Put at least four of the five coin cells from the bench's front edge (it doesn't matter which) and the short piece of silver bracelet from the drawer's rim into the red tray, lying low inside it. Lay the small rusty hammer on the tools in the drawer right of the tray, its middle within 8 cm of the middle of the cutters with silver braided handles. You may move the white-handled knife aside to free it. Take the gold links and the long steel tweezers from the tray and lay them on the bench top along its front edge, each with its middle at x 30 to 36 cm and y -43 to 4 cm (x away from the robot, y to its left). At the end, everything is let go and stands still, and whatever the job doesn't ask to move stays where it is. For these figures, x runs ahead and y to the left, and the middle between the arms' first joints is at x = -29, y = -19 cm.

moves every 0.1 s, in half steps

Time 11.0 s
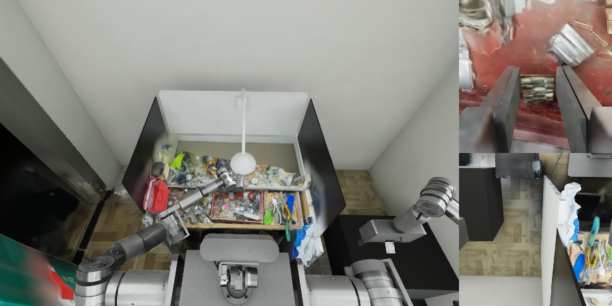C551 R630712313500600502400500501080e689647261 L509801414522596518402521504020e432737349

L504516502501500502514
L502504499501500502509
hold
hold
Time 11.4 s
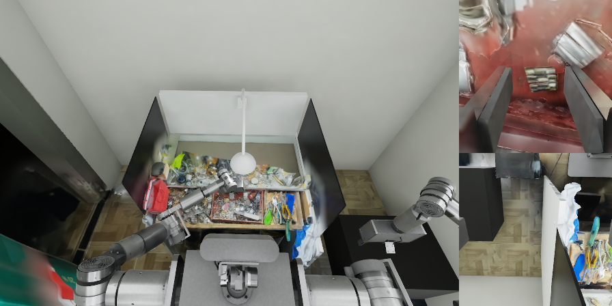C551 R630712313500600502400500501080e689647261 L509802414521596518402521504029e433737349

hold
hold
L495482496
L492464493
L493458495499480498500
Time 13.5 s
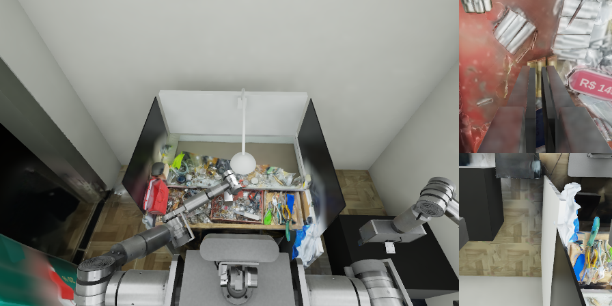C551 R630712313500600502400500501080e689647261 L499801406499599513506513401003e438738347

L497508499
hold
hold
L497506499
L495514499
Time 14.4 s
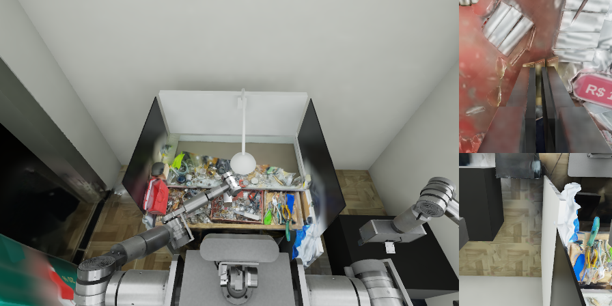C551 R630712313500600502400500501080e689647261 L498804406499599514506514401003e437739346

Le492496507
hold
hold
hold
L498502504501486497500
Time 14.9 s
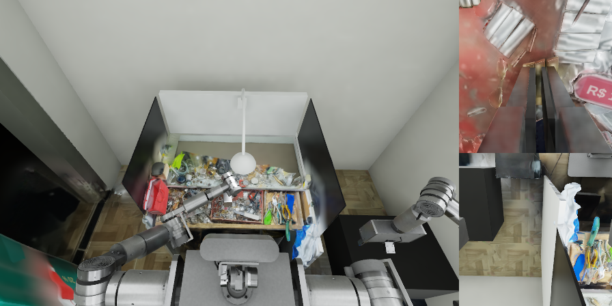C551 R630712313500600502400500501080e689647261 L498804406499599514508514401003e437738347

L497502506501474497500
L497502506500468496500
L499502505499462494500
L497502506499460494500
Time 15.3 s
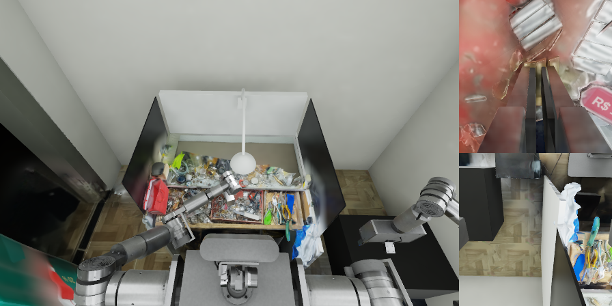C551 R630712313500600502400500501080e689647261 L498804408500599514533513407003e438738346

L500502507500460496500e498490508
L500502507500460496500e495486512
L494498513501462497500
L494500510500464496500
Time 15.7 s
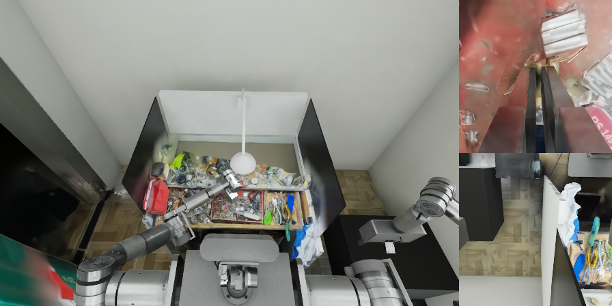C551 R630712313500600502400500501080e689647261 L498804410499599514560511421003e438737347

L497500506500468496500
L498496501501482497500e490492510
L501490497e485490514
L495486503
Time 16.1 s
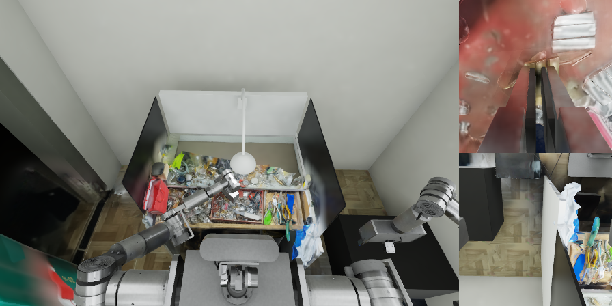C551 R630712313500600502400500501080e689647261 L497804410499599513569510428003e437736348

L498486501
L498490497500500500525
L493494492500500500525
L495504496500500500508
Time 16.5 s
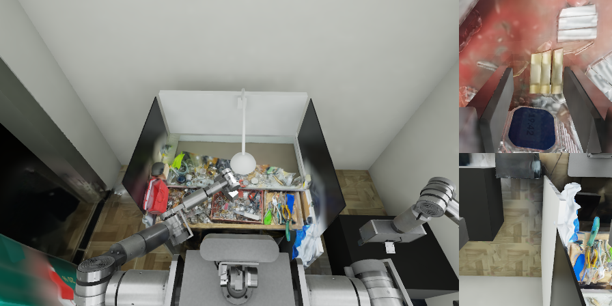C551 R630712313500600502400500501080e689647261 L496802409499599514569511428028e436736349

L498510501e491496505
L498506501e492494507
L496502500
L498500501
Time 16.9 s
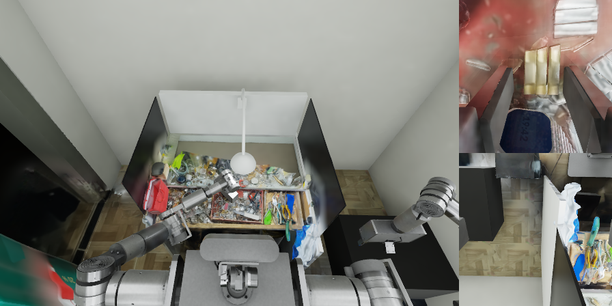C551 R630712313500600502400500501080e689647261 L496804408499599513569510428028e435736349

hold
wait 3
L503500501500504500500
L504502500500508500500
L504504502501508502500
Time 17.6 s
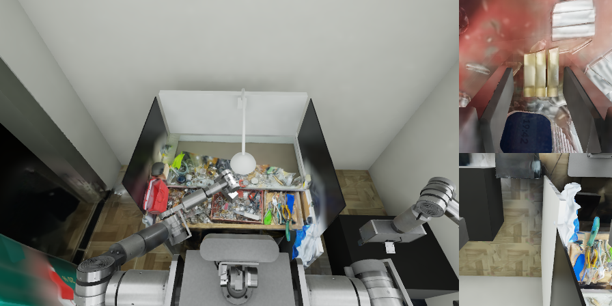C551 R630712313500600502400500501080e689647261 L496804409499599513567510426028e435736349

L504508502501506502500
L503510501
L500512500
L500508500
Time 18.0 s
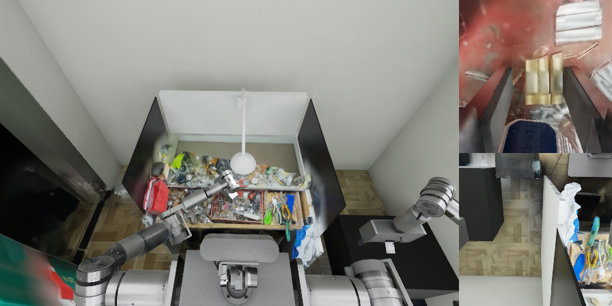C551 R630712313500600502400500501080e689647261 L496805409499599514565511425028e435736349

hold
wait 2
L503498498
L506496494
L506500494
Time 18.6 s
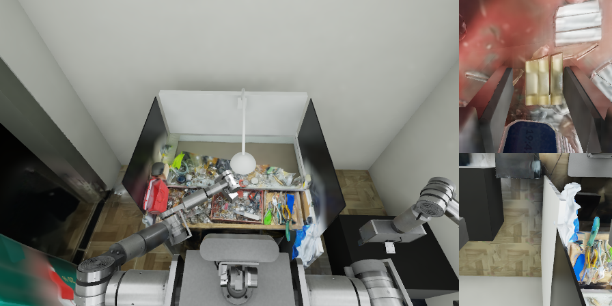C551 R630712313500600502400500501080e689647261 L497805409498599514565512425028e435736349

L502506496
L502506499
hold
hold
hold
L502500499
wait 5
L501502497499500498485
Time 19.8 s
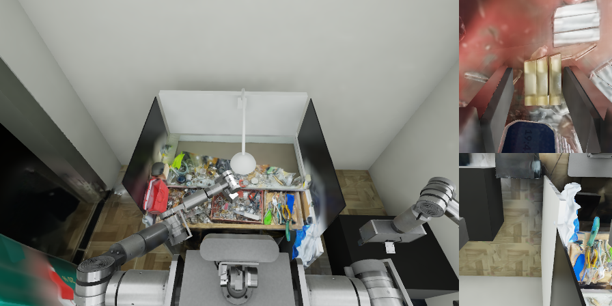C551 R630712313500600502400500501080e689647261 L497805409499599514565512425024e436736349

L501502497499500498485
L500502500498502501493
L500500500498502501494
L500500500500500500494
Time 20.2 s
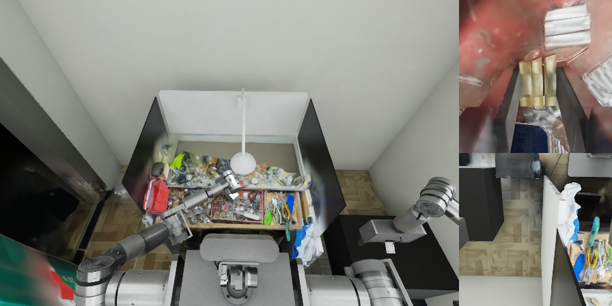C551 R630712313500600502400500501080e689647261 L498805409499599514564511424019e436735349

L500500500500500500504
hold
L501484497
L500468496
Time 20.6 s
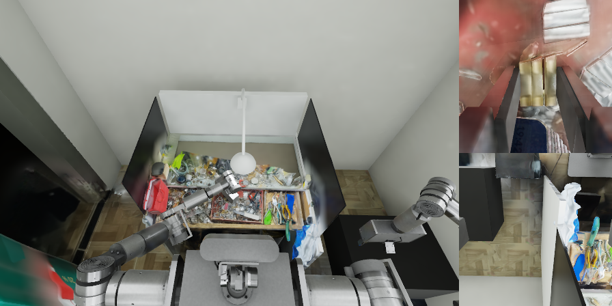C551 R630712313500600502400500501080e689647261 L497804408498599513564511424019e435736349

L497444495500504496500
L492426493500510493500
L472418495502528483500
L457418497500542472500
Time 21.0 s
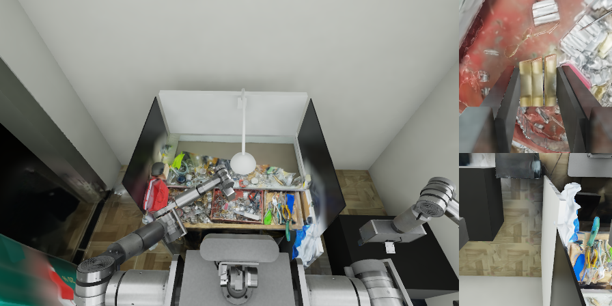C551 R630712313500600502400500501080e689647261 L495789405510599511552504415019e428735352

L455444531497542483500
L471464561498542497500
L489480576499538505500
L498494580496534509500e544394544
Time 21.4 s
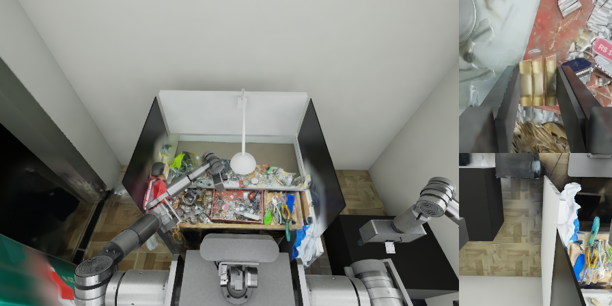C551 R630712313500600502400500501080e689647261 L490784417515599504523500403019e422726358

L507508552499518505500e538426526
L505516529
L502516508500500500514
L498504501498500501509
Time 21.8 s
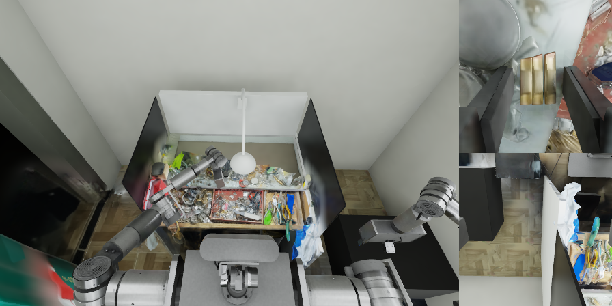C551 R630712313500600502400500501080e689647261 L490786422514599503519501402029e427718361

hold
hold
hold
hold
L498484501
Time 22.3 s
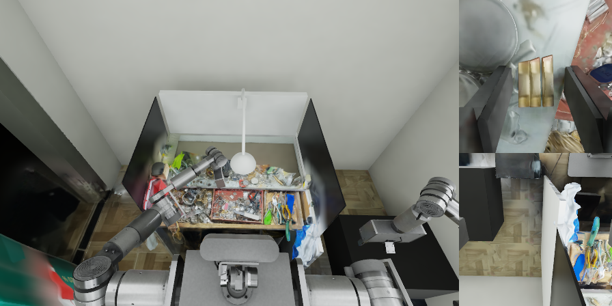C551 R630712313500600502400500501080e689647261 L490786422514599503519500402029e427717361

L496470500
L470458501501508506500
L448452502503518512500
L434454506505522516512
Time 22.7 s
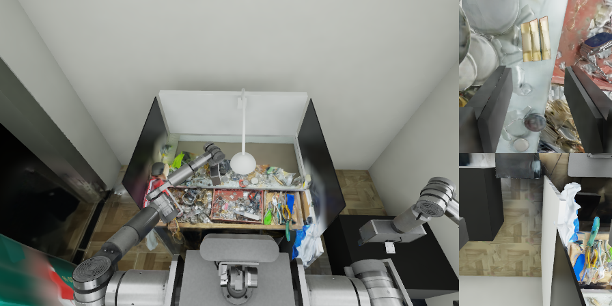C551 R630712313500600502400500501080e689647261 L483778422508600502510501400033e423714363

L426458504503524517512
L442468504503518512500
L461478504502510508500
L480490502500504504500
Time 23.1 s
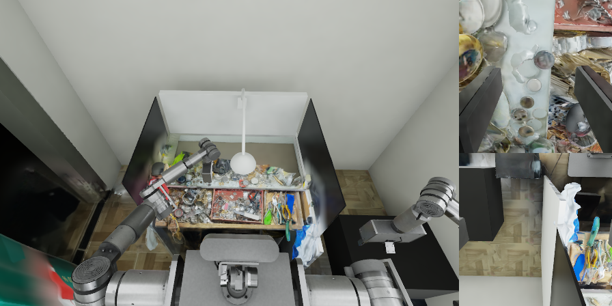C551 R630712313500600502400500501080e689647261 L473772422500600503498503400041e418712365

L495498503e505506497
Le507510496
L503500498
hold
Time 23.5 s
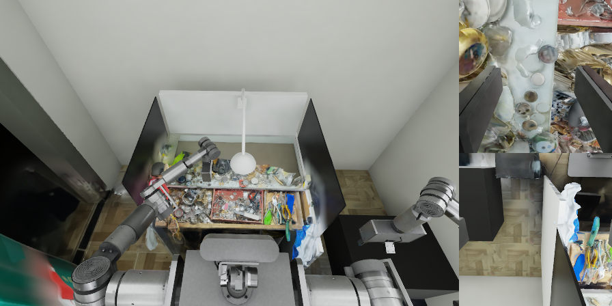C551 R630712313500600502400500501080e689647261 L473771423500600504498504400041e419712364

hold
hold
hold
L491512501500510500482
L482522501498518501482
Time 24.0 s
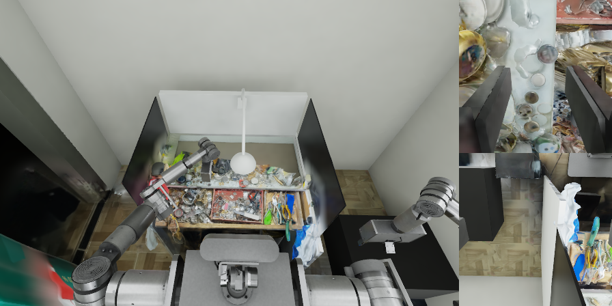C551 R630712313500600502400500501080e689647261 L472772422500600503492503400028e418713364

L467542503496528500493
L458556504494540501500
L466556501497524502500
L484546500498506501500e500530488
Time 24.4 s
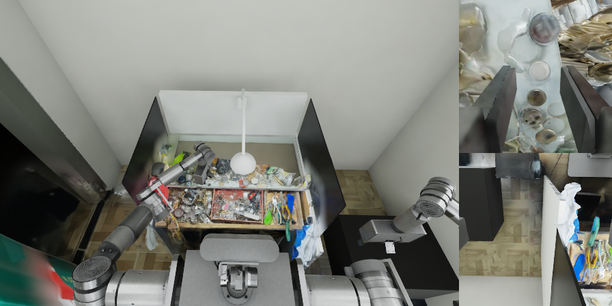C551 R630712313500600502400500501080e689647261 L466782423500600501473501404024e414716364

L495526499e507522492
L502510496
hold
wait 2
L501506497
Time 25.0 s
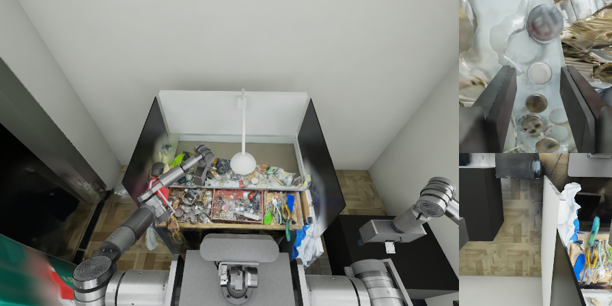C551 R630712313500600502400500501080e689647261 L465785423500600500472500404024e415718363

L501512497
L501514497
L502514499
L500510500
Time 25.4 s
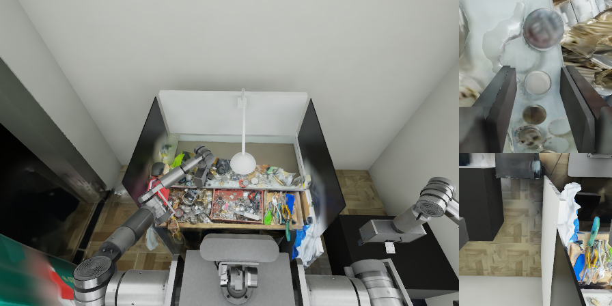C551 R630712313500600502400500501080e689647261 L466787423500600500472500404024e415719362

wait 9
L502502499
hold
hold
hold
hold
hold
L500502500500500500486
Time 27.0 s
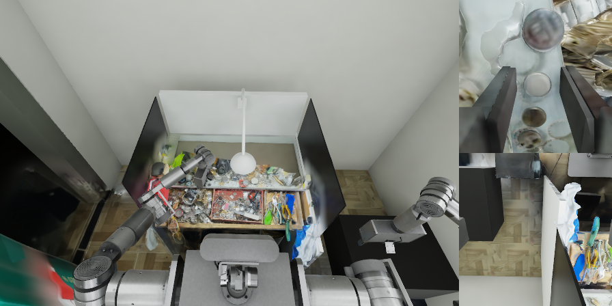C551 R630712313500600502400500501080e689647261 L466787423500600501472501404020e415719362

L500502500500500500486
L500500500500500500494
hold
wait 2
L499486498500500500506
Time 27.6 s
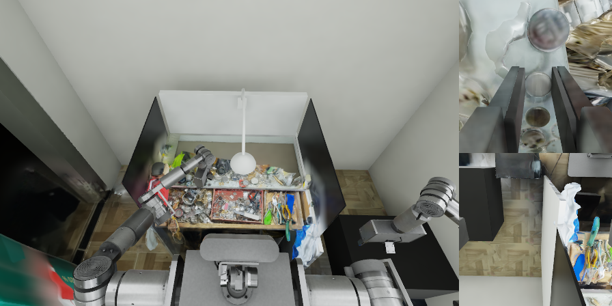C551 R630712313500600502400500501080e689647261 L466787423500600501472501404014e415719362

L501472497
L523468489503502498500
L546470480507504496500
L574488464509508492500
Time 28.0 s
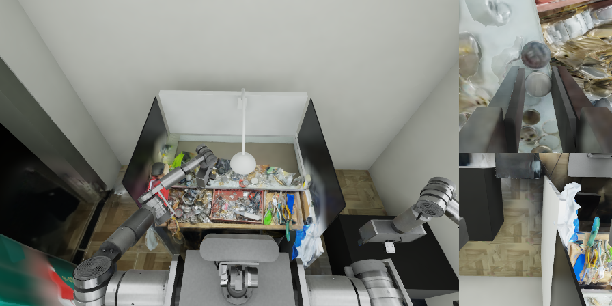C551 R630712313500600502400500501080e689647261 L472782420502600504471504404014e416720362

L595504452513510490500
L602512445513512490500
L601514443513512490500e541554467
L578534464513510490500e532558463
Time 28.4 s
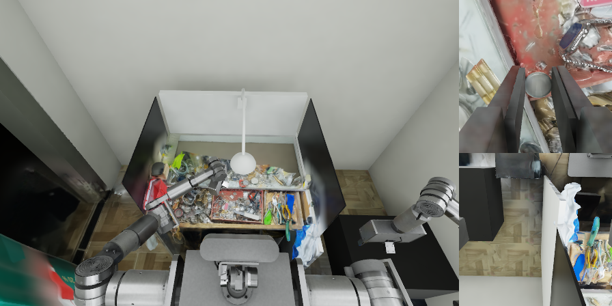C551 R630712313500600502400500501080e689647261 L489783412508599513465515407014e421728357

L559558478510510490500
L530576496508506493500
L516586507505504497500
L506570506e515532475
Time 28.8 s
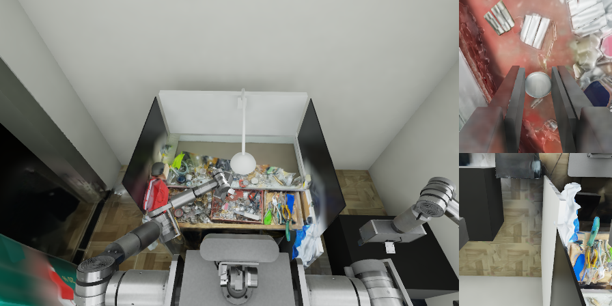C551 R630712313500600502400500501080e689647261 L498798411514597520461524411014e423738351

L504546502e520524479
L506522499497500499514
L502506499498500501513
hold
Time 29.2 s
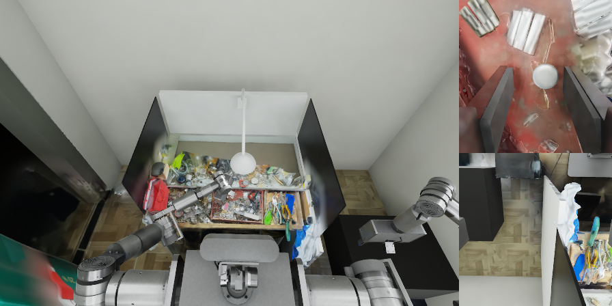C551 R630712313500600502400500501080e689647261 L498803411514597519461523411028e425740349

hold
hold
hold
L498482497
L494466494
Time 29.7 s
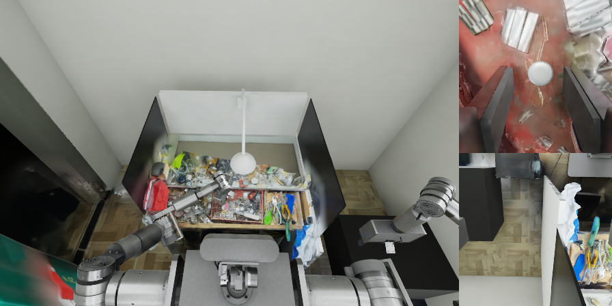C551 R630712313500600502400500501080e689647261 L498802410513597518461522411028e425740349

L491434489498502501500
L486410485496504505500
L474418499492506507500
L460436514489508509500
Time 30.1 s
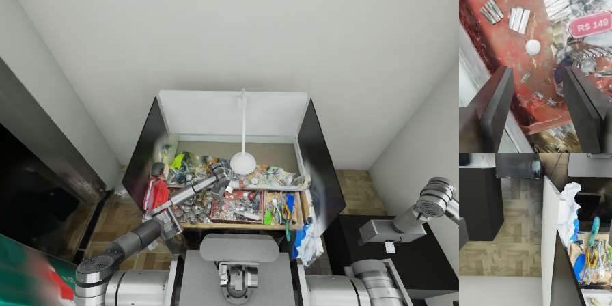C551 R630712313500600502400500501080e689647261 L494786408510599512456516411028e424733354

L432462537488510511500
L409480555486510512500
L408490556488506511500
L418492550490506510500
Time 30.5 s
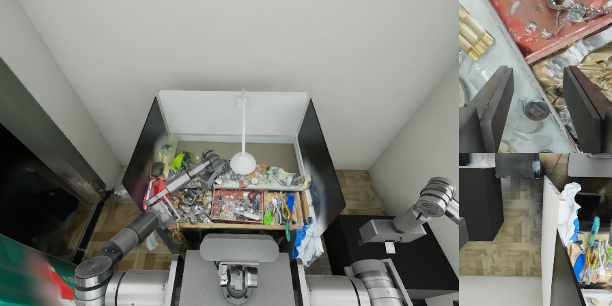C551 R630712313500600502400500501080e689647261 L477783417502600502448503414028e421723360

L450508529493504508500
L477522516
L493516504
L497506499
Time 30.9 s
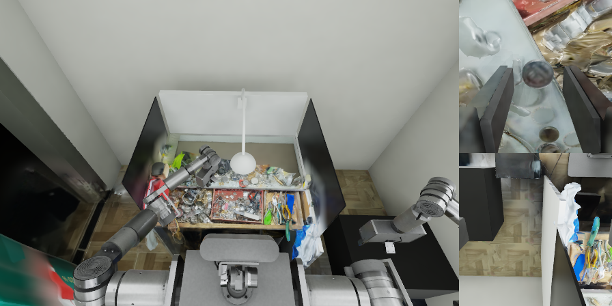C551 R630712313500600502400500501080e689647261 L472785420500600500448500415028e420720361

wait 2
L498506501
L498512501
L498514501
L500516500
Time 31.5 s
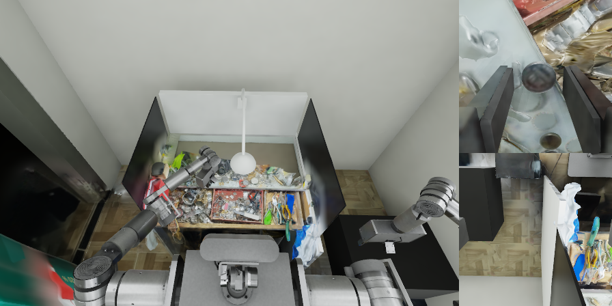C551 R630712313500600502400500501080e689647261 L472787420500600500448500415028e420721361

L500510500500500500486
L499504498500500500486
L499502498500500500494
L500500500500500500495
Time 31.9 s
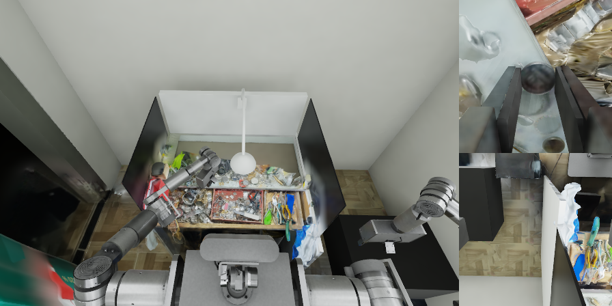C551 R630712313500600502400500501080e689647261 L472787421500600501448501415018e420721361

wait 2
L501484497500500500506
L502466496
L531468482504504495500
L557478467509506492500
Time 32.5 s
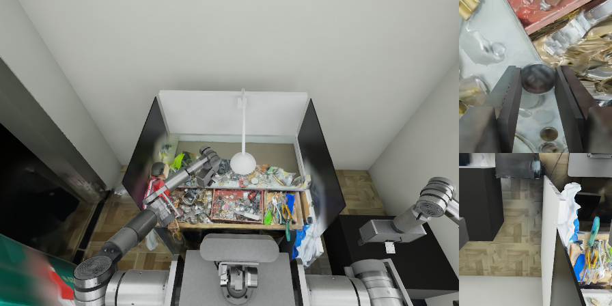C551 R630712313500600502400500501080e689647261 L475782418502600503447503415018e420722360

L584498446513510490500
L602512434516512488500
L593532441516512488500
L576546456515512489500
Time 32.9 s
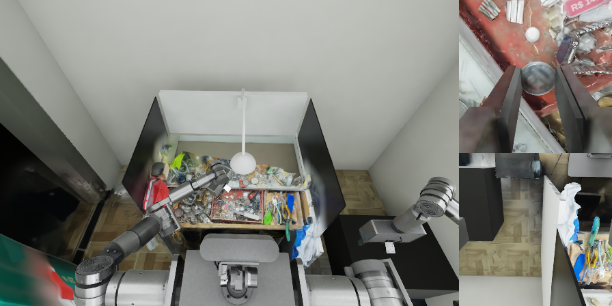C551 R630712313500600502400500501080e689647261 L494785408511598515442518421018e423732355

L546574483510510494500
L523596503509508495500
L507580508e509542467
L502558503e519530473
